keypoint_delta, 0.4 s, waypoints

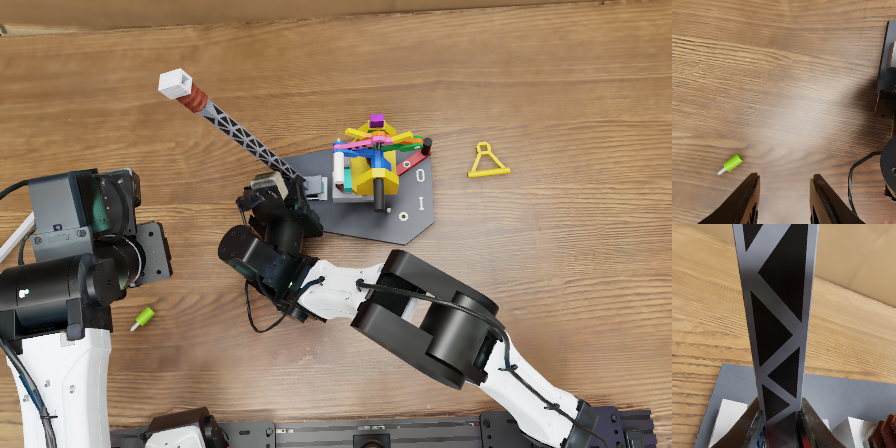R -100 841 361, 9 25 96, 93 -37 1, 16. L -266 664 202, -8 90 44, 98 0 18, 27. Camera 900, -3 94 33, 100 4 0

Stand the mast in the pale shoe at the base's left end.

R490501498513492500483505499 L500500500496500499504500500
